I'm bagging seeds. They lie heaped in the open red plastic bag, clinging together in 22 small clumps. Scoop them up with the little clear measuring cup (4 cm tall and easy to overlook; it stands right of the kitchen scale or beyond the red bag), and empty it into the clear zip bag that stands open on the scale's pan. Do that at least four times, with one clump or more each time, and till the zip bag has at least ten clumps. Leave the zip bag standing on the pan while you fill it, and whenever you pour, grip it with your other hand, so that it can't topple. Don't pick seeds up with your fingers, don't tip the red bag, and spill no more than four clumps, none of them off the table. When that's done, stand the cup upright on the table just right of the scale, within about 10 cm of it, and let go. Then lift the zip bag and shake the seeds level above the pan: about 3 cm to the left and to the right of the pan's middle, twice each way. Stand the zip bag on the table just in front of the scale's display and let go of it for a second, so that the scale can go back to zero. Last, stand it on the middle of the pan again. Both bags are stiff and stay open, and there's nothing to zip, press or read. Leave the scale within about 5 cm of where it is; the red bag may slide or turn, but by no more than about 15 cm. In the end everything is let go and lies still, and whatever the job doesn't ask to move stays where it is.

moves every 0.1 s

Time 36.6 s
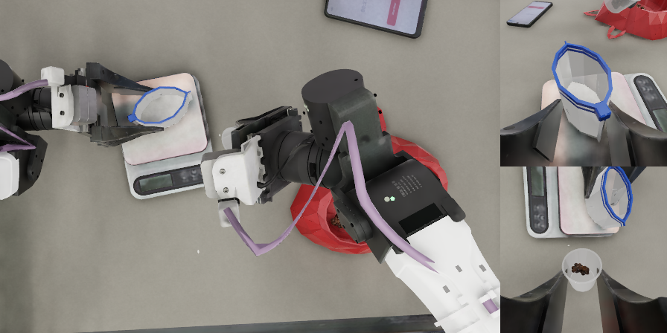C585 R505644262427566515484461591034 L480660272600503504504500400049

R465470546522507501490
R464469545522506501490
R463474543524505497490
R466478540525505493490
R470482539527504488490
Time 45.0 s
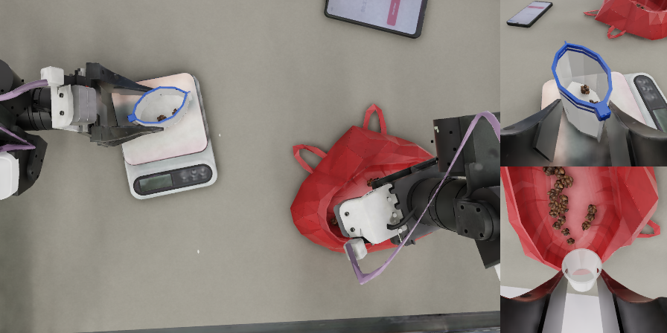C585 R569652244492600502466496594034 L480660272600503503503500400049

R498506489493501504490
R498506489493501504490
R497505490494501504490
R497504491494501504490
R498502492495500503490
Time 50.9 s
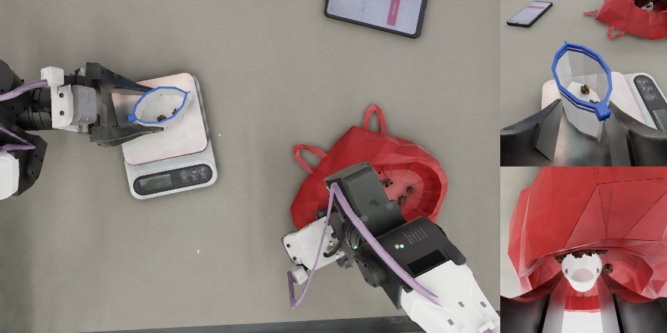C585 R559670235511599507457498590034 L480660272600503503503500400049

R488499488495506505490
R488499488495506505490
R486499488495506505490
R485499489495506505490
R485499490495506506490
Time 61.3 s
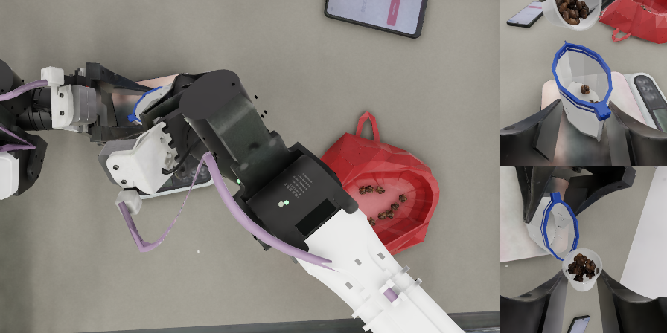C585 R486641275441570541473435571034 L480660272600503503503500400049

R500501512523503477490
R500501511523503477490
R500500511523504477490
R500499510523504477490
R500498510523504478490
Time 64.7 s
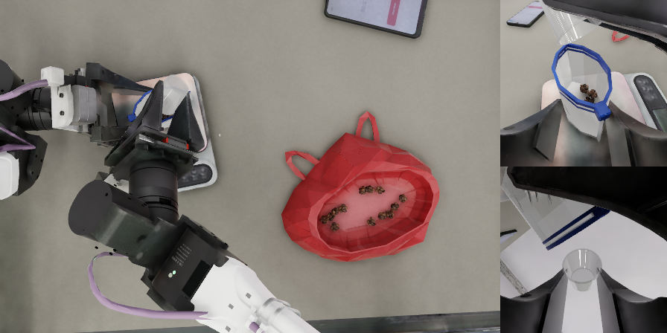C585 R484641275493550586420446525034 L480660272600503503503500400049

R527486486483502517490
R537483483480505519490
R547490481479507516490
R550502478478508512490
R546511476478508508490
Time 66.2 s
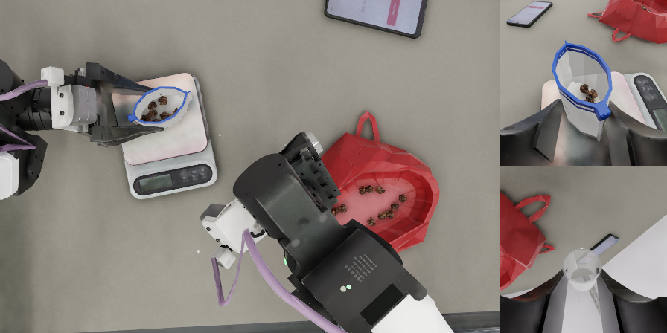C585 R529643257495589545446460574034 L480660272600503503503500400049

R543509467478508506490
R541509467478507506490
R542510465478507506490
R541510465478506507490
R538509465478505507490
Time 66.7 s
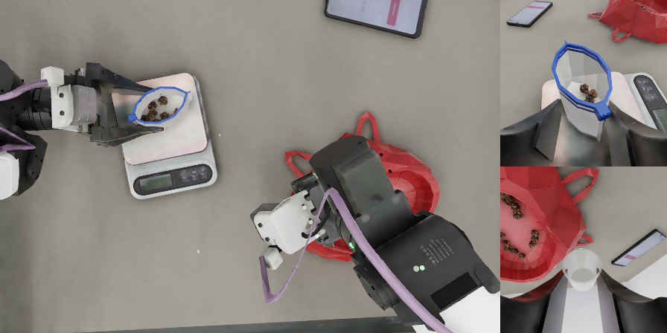C585 R545647250496596527458474587034 L480660272600503503503500400049

R537508465478505507490
R533507465479504507490
R529506466480503507490
R522505469483502506490
R516505472485501506490
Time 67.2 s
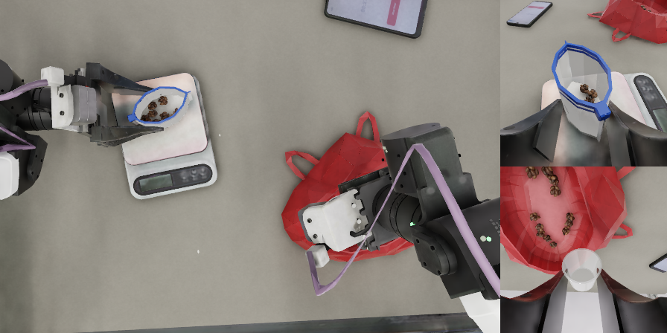C585 R559649245495599510465489593034 L480660272600503503503500400049

R512506474487501506490
R510507476488501506490
R508507478489501505490
R506505480490501505490
R505505481490501505490
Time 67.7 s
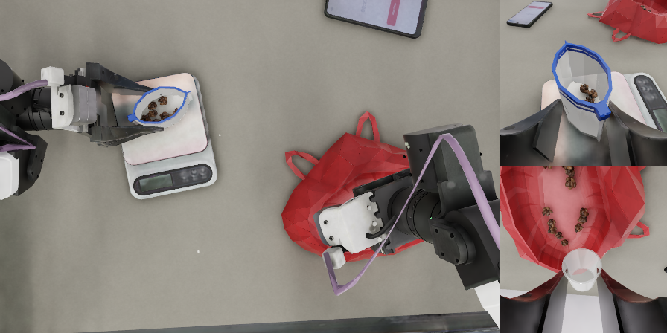C585 R563651242493600505467493594034 L480660272600503503503500400049

R503504482491501505490
R501506482491501505490
R499509483491500505490
R499509484492501504490
R499507485492501504490
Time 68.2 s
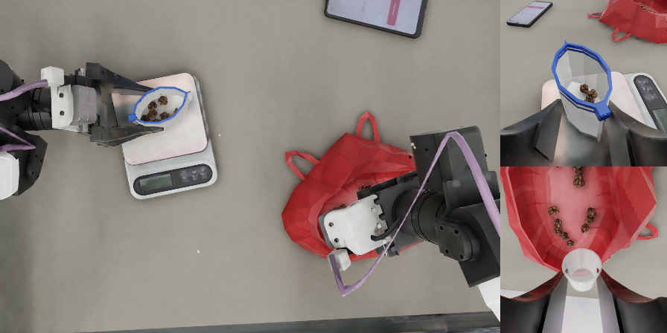C585 R565653240493600502467496594034 L480660272600503503503500400049

R498505487493501504490
R498503488494501504490
R498503489494501504490
R498503489494501504490
R498502490494501504490
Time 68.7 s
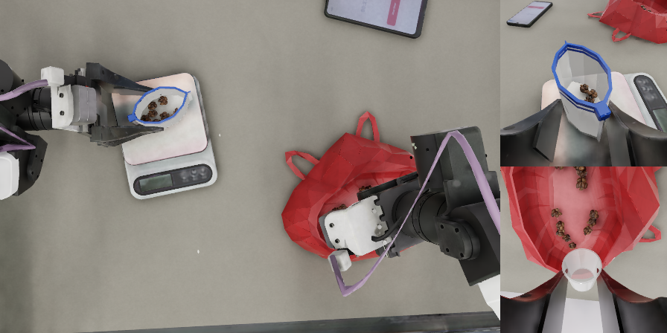C585 R565653240491600501467497594034 L480660272600503503503500400049

R498502491495501503490
R498501493496500502490
R499500496
hold
hold
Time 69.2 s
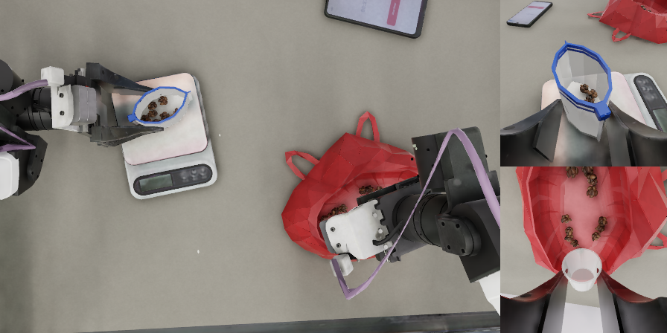C585 R564654237489599495468501595034 L480660272600503503503500400049

R501499502
R501499502
R500499502
R500499502
R500498502
R500499502
R500499502
R500499502
R496504502502500497490
R492509501503500494490
R486518501505501489490
R484525499505501486490
R486526500505503485490
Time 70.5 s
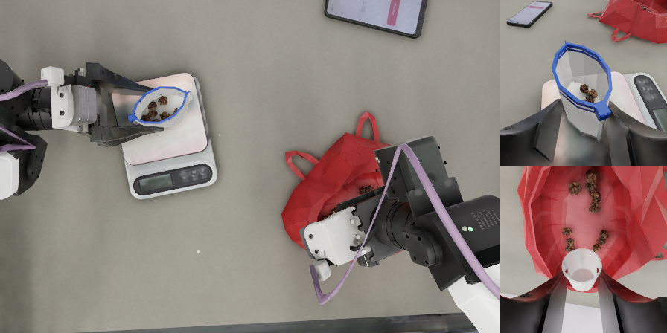C585 R560658235497600495465503593034 L480660272600503503503500400049

R494518504506504489490
R498514506506505491490
R499513505506504493490
R498514503505503493490
R498513501504502494490
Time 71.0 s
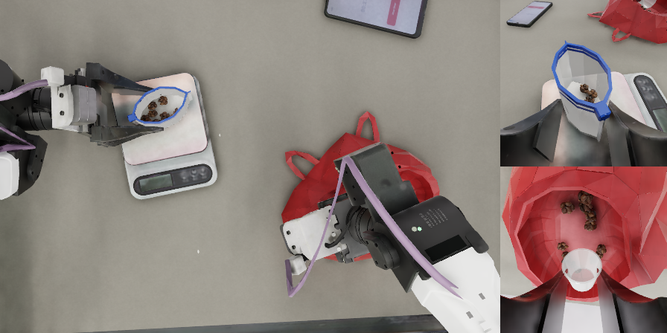C585 R557664236505600499467503594034 L480660272600503503503500400049

R500511502504502496490
R501510503503502497490
R501512502503502498490
R501511501502501498490
R501510500502501498490
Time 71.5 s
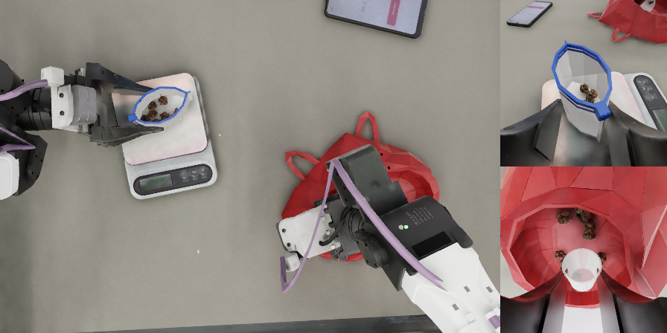C585 R557667236506600500468502595034 L480660272600503503503500400049

R501509501502501498490
R501508501502501498490
R502507500502501498490
R502505500502501498490
R502503500502501498490
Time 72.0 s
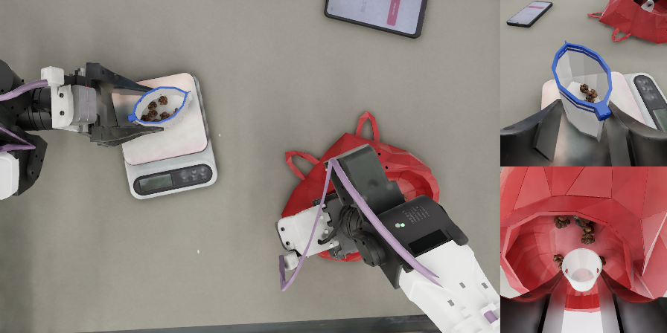C585 R557668236506600500468502595034 L480660272600503503503500400049

R502503500502501498490
R502503500502501498490
R501502499
R500501500
hold
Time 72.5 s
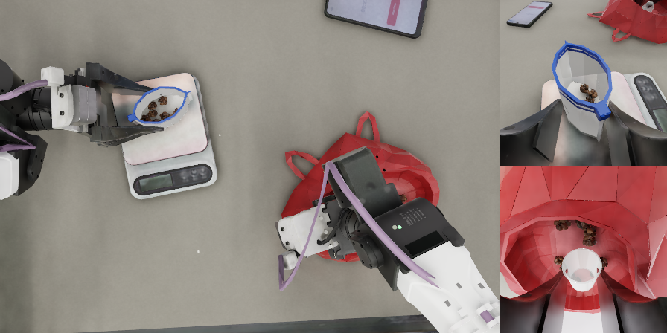C585 R557669236508600501468501595034 L480660272600503503503500400049

R497501500
R494503499
R492503498
R491503498
R492502497
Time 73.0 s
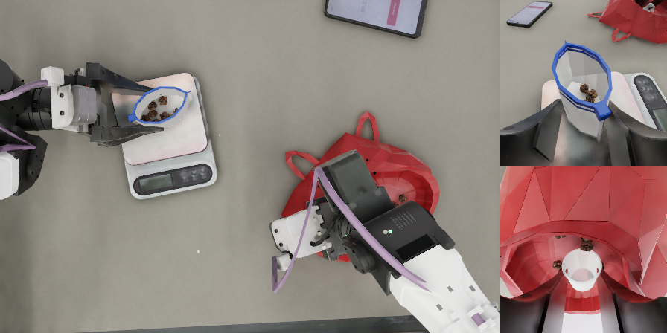C585 R555669236508600503468500595034 L480660272600503503503500400049

R492502496
R493501496
R493501496
R493501497
R493501496499500501490
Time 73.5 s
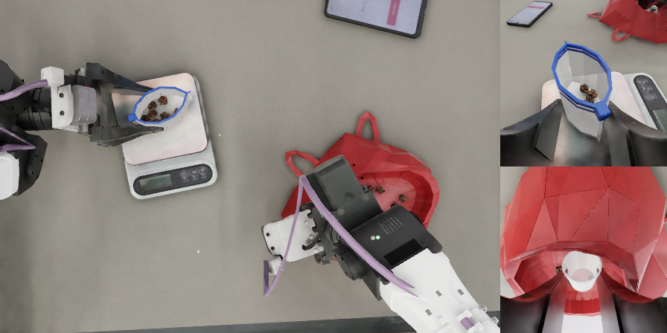C585 R552670234508600503468500595034 L480660272600503503503500400049

R493501496
R493500496
R492500496
R492500496498501502490
R492500496
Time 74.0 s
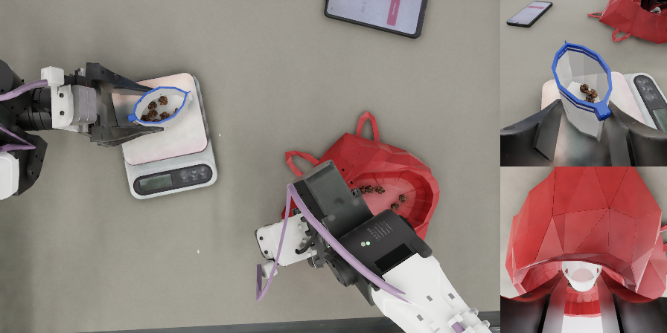C585 R550670233508600503468500595034 L480660272600503503503500400049

R493499496498501502490
R492499496498500502490
R491498496498500503490
R491498496498500503490
R490498496498500504490
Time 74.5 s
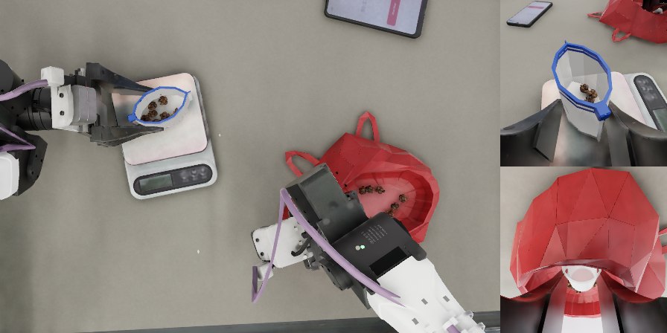C585 R549670233507600503468499595034 L480660272600503503503500400049

R489498496498500504490
R489497495498500505490
R489496495498500505490
R489496495497500506490
R487495495497500507490
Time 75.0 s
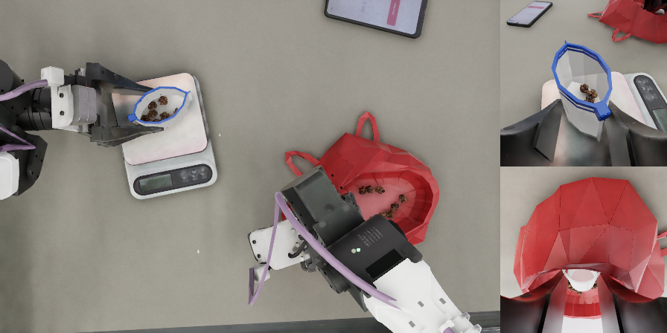C585 R548670232507600503469499595034 L480660272600503503503500400049

R486495494497500508490
R484494493497500509490
R482494493496499510490
R482493493496499511490
R482494493496499511490
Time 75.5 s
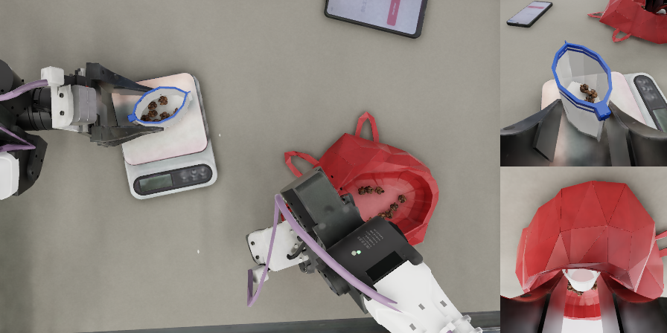C585 R547669231505600502469499595034 L480660272600503503503500400049

R482493493495499512490
R482493493495499512490
R483493493495499512490
R483492493496499512490
R483492494495499514490
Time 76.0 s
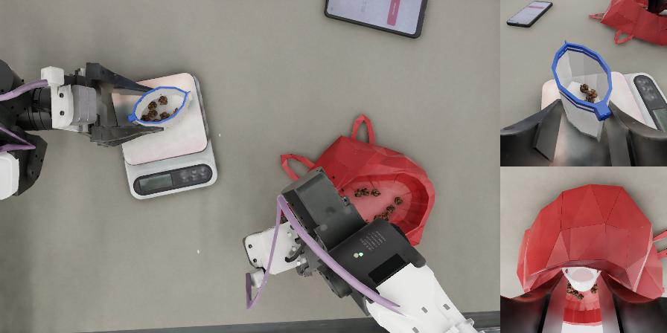C585 R544669230499600500469500595034 L480660272600503503503500400049

R484492494495499515490
R485493495495499516490
R485493495495499516490
R486493495495498516490
R487494495495498516490
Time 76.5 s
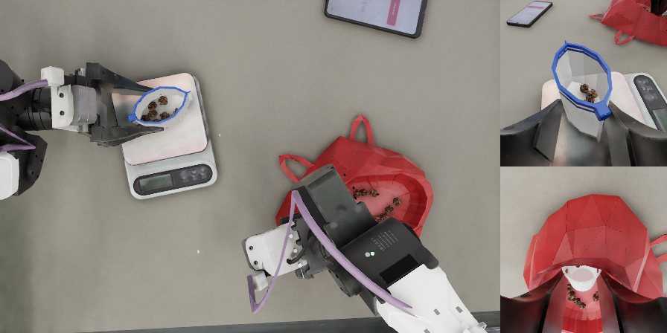C585 R541669229488599495470501595034 L480660272600503503503500400049

R487494495495498517490
R487494494495498518490
R486494494495497519490
R485494494496497519490
R485495493495497519490
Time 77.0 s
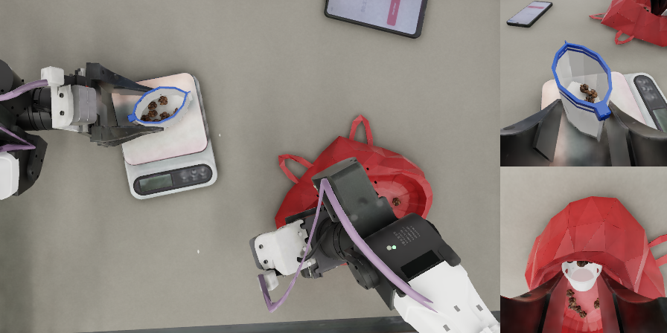C585 R541668228476597492471501596034 L480660272600503503503500400049

R484495493495497519490
R484495493495498520490
R485494493495498520490
R486494492495499521490
R486494492494499521490
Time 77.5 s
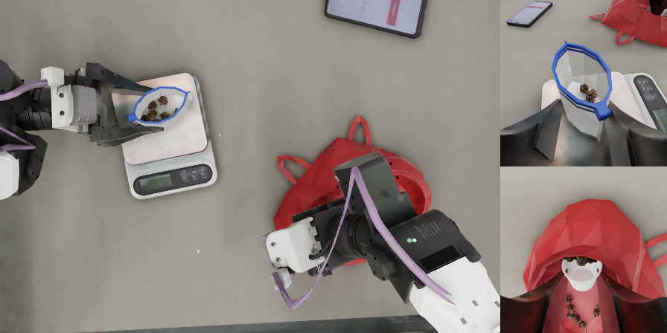C585 R540668228463592489472501596034 L480660272600503503503500400049

R487494491494500521490
R487492493495500521490
R490489494495500521490
R493487495496500521490
R496485496496501521490
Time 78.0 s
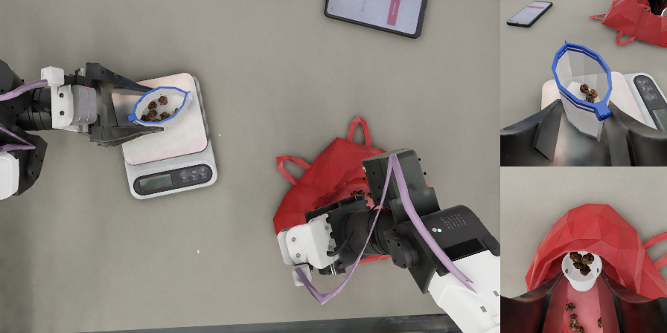C585 R540667228448585487475500597034 L480660272600503503503500400049

R498484495496502521490
R499477494496503521490
R499471493496503522490
R496473493497502518490
R493476495499500514490
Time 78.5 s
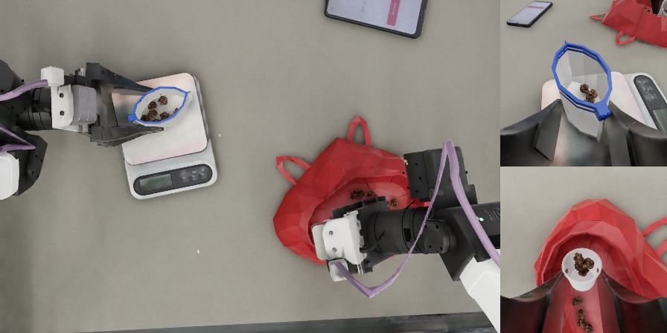C585 R543664227436575486481502598034 L480660272600503503503500400049

R490479498501499511490
R491482501501499509490
R492483502502499508490
R492484503502500508490
R493485504502500507490
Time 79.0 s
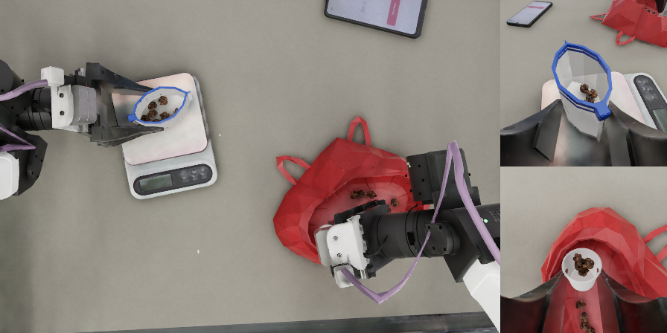C585 R541661226432572484480502598034 L480660272600503503503500400049

R495488505502500506490
R497493503501500504490
R499498501
hold
hold
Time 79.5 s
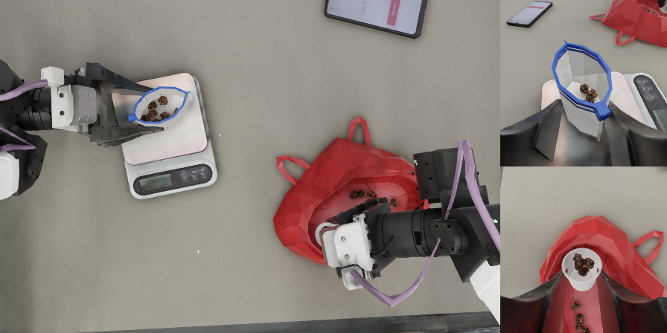C585 R540658227429569485480499598034 L480660272600503503503500400049

R501502500
R501502500
R501502500
R501502500
R501502500
R501502500
R501502500
R501497500500501499490
R501492500501501500490
R497481504503502502490
R493470508506503504490
R483466518508504506490
R473467525508505508490
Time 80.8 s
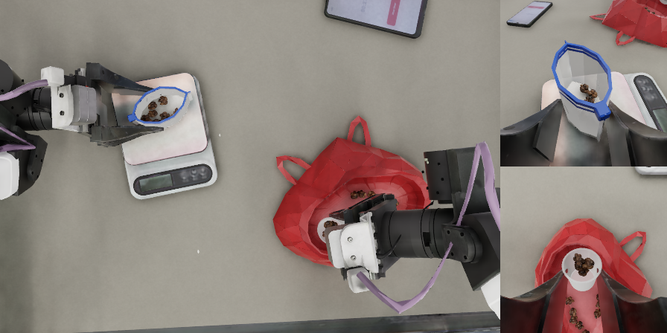C585 R539652230427568491482494598034 L480660272600503503503500400049

R468474527507505508490
R464479531507504508490
R463480535508505508490
R461480540509505509490
R468484534507504508490
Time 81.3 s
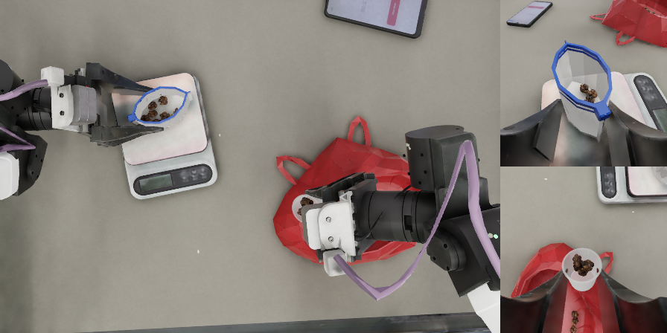C585 R528646239422563499487486598034 L480660272600503503503500400049

R467486534508504507490
R466485536509504506490
R461482540512503506490
R468484535511503505490
R469486538513504502490
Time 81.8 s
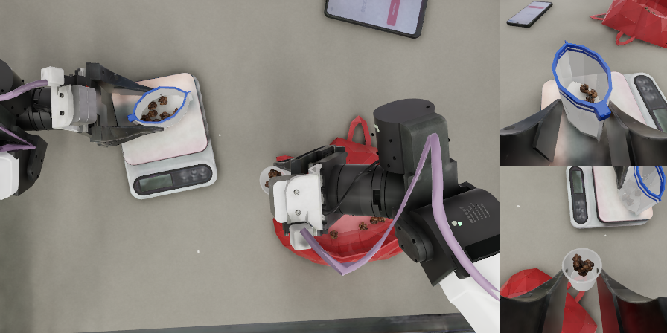C585 R518643247419558504490480598034 L480660272600503503503500400049

R469487540514504500490
R464486545517504498490
R470488539515504499490
R472488539516505498490
R471487541517505498490
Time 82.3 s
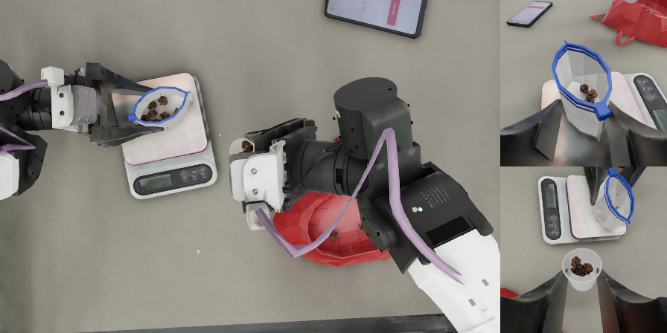C585 R507641258419558511491469595034 L480660272600503503503500400049

R465485547519505497490
R470486539517505498490
R470488539518505496490
R470489540520505494490
R471487540520505494490
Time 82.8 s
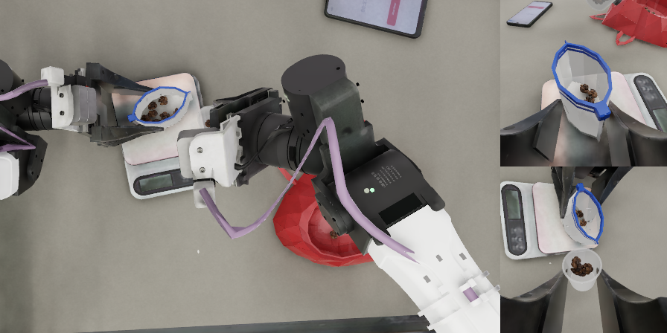C585 R496639268423560521490456589034 L480660272600503503503500400049

R471491537521504490490
R476495534522504486490
R482493529520503489490
R487496522520503486490
R493498517520503484490
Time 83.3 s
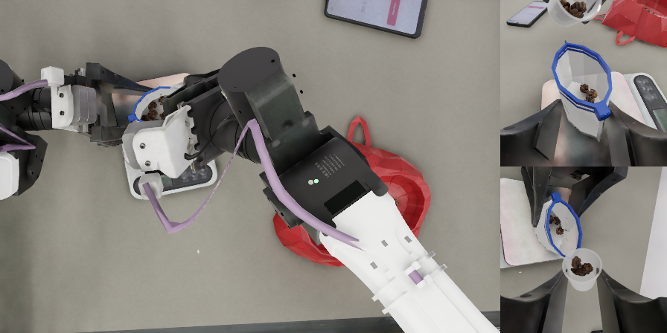C585 R489641275431566531483444581034 L480660272600503503503500400049

R493496515523503481490
R493495512524502479490
R495496509524502478490
R498496510524503477490
R499496510524504477490
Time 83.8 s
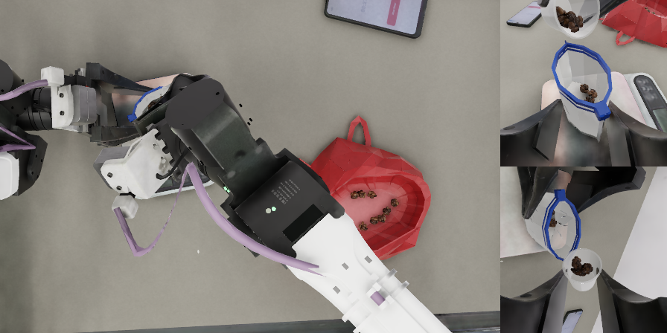C585 R486642275447572545467433567034 L480660272600503503503500400049

R499497509524504477490
R499496509524504477490
R500493509525504477490
R500491509525504478490
R499489508526504478490
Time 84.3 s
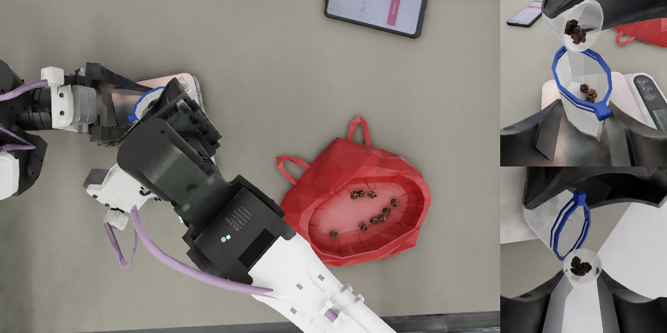C585 R485643275463573558449432553034 L480660272600503503503500400049

R499488507526504478490
R499488506526504478490
R500488505526504478490
R501489504526504478490
R501489502525505478490
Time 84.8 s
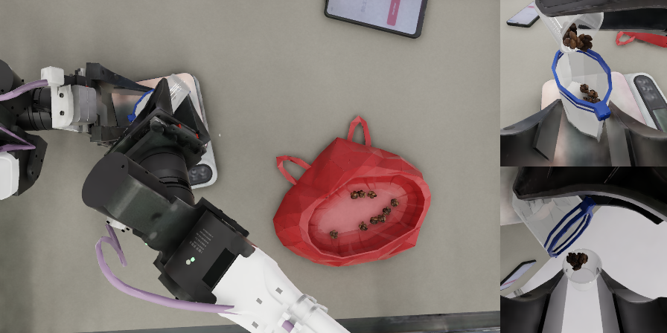C585 R483642275481564575430438535034 L480660272600503503503500400049

R501488501524505479490
R501488501521505483490
R503488500518505487490
R504489501514505492490
R504490500511505496490
